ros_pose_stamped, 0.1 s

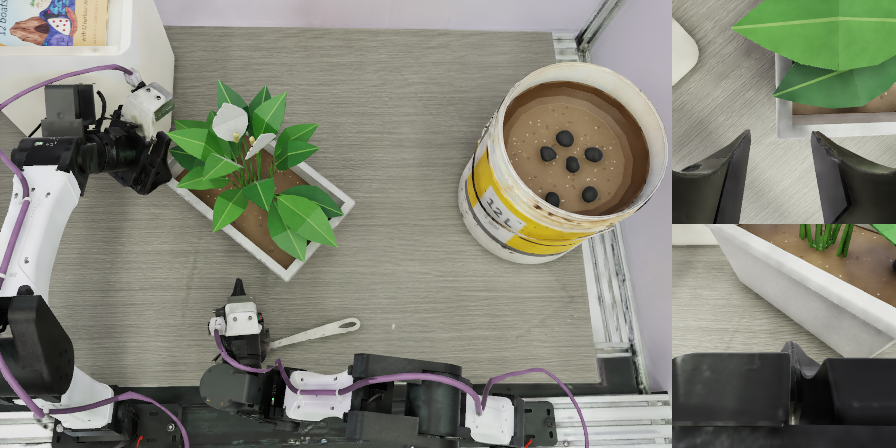R 215 114 88, 99 10 -6, 9 -99 -3, 0. L 403 250 139, 44 -48 -76, -65 -76 11, 46. Camera 3 0 1054, 31 -4 -95, -1 -100 4
right_pose: {position: {x: 0.2154, y: 0.1136, z: 0.0881}, orientation: {x: -0.727, y: -0.023, z: -0.685, w: 0.044}}
right_gripper: {position: 0.0000}
left_pose: {position: {x: 0.4033, y: 0.2495, z: 0.1388}, orientation: {x: 0.886, y: -0.307, z: 0.306, w: 0.166}}
left_gripper: {position: 0.0458}

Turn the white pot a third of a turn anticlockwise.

right_pose: {position: {x: 0.2270, y: 0.1013, z: 0.0760}, orientation: {x: -0.718, y: 0.013, z: -0.696, w: -0.001}}
left_pose: {position: {x: 0.4027, y: 0.2497, z: 0.1384}, orientation: {x: 0.884, y: -0.309, z: 0.308, w: 0.165}}
left_gripper: {position: 0.0457}
